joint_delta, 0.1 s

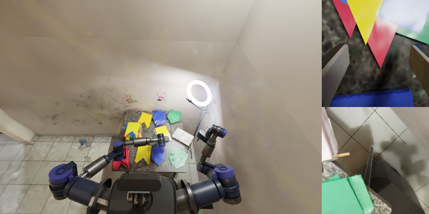R joints 122 -82 -56 -109 -13 139 18, 418 -477 178, 2 0 -100, -71 -70 -1, 90. L joints 28 107 -9 -46 -45 77 -76, 497 -86 46, 26 -3 -97, -9 -100 1, 52. Camera -96 -66 1356, 63 -1 -78, 1 -100 2

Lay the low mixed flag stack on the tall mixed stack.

L496498514507482490500498
